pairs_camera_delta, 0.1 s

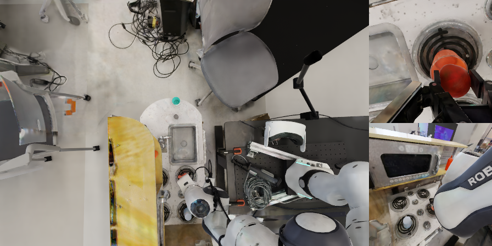R 15 323 973, -11 4 99, -16 98 -5, 44. Camera 1078, 0 -6 -100

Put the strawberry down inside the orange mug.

position x=-3 y=-4 z=+14 rotation rx=+0.2 ry=-1.0 rz=+0.1 grip=-40
